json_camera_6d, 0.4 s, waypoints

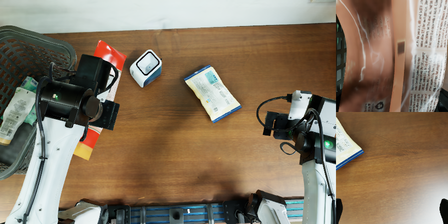R 343 26 747, 10 -21 97, 99 10 -8, 97. L -199 -1 674, -19 6 98, 95 26 17, 83. Camera 919, 0 -36 -93
{"right": {"position": [0.343, 0.026, 0.747], "rotation": [0.077, -0.973, -0.219, 0.992, 0.097, -0.083], "gripper": 0.097}, "left": {"position": [-0.199, -0.001, 0.674], "rotation": [0.243, -0.964, 0.110, 0.952, 0.259, 0.165], "gripper": 0.083}}

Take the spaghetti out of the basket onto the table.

{"right": {"position": [0.343, 0.025, 0.747], "rotation": [0.078, -0.973, -0.218, 0.992, 0.098, -0.082], "gripper": 0.097}, "left": {"position": [-0.071, 0.050, 0.765], "rotation": [0.032, -0.992, 0.126, 0.996, 0.042, 0.076], "gripper": 0.043}}
